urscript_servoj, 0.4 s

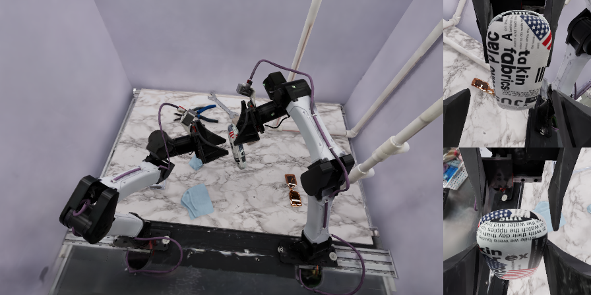R joints 25 117 131 -90 -72 -44, 278 -8 322, -33 89 -30, 85 15 -51, 61. L joints -24 76 35 59 48 -47, 260 32 292, 28 -94 19, -83 -13 54, 88. Camera -158 10 923, 54 3 -84, 9 -100 2
servoj([0.4284, 2.0503, 2.2845, -1.5782, -1.2545, -0.7760]) # right
rq_move(81) # right
servoj([-0.4211, 1.3268, 0.6177, 1.0250, 0.8398, -0.8215]) # left
rq_move(5) # left

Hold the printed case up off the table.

servoj([0.4283, 2.0503, 2.2845, -1.5821, -1.2545, -0.7793]) # right
rq_move(199) # right
servoj([-0.5016, 1.3300, 0.6023, 1.0179, 0.7567, -0.7495]) # left
rq_move(1) # left
